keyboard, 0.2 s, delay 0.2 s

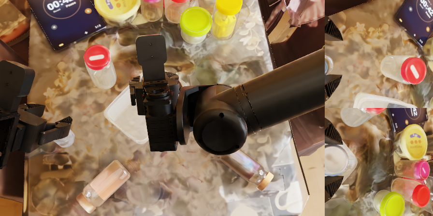R -21 663 303, -10 76 64, 99 0 15, 53. L -231 660 216, 21 86 47, 92 0 -40, 58. Camera 746, 0 94 34, 100 0 0

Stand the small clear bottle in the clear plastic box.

R> a1 r1 x40 L> d1 r1 w1 x1
